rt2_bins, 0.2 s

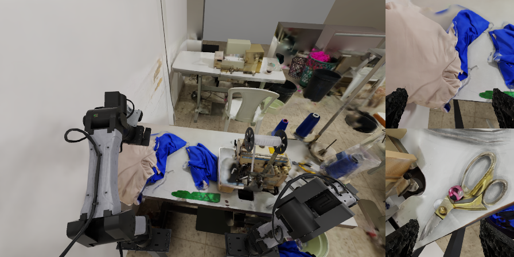R 159 -430 71, 31 9 -95, -66 -70 -28, 67. L 276 265 324, 49 2 -87, -1 -100 -3, 94. Camera -127 30 817, 69 2 -72, 5 -100 2

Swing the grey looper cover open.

0 128 137 129 124 111 147 86 128 128 128 128 128 128 0
